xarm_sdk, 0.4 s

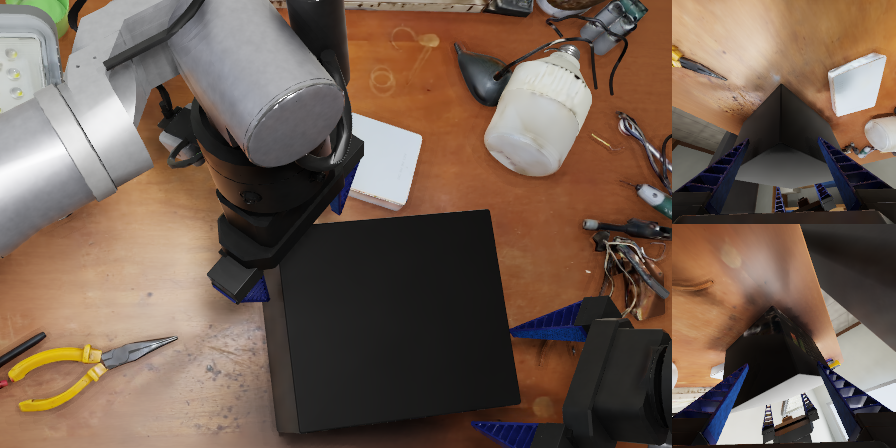R 172 -101 127, 7 52 -85, -81 53 26, 102. L 291 84 130, -19 -23 -95, 76 -65 0, 102. Camera 146 204 847, 22 -21 -95, -4 -98 20
right.set_servo_cartesian([171.6, -101.5, 126.6, 163.0, 27.3, -131.3])
right.set_gripper_position(835)
left.set_servo_cartesian([291.4, 83.6, 130.1, 179.7, 17.7, 49.4])
left.set_gripper_position(841)

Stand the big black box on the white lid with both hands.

right.set_servo_cartesian([170.4, -88.7, 95.4, 162.5, 27.0, -137.7])
right.set_gripper_position(837)
left.set_servo_cartesian([284.0, 80.2, 98.8, 180.3, 18.2, 49.9])
left.set_gripper_position(850)
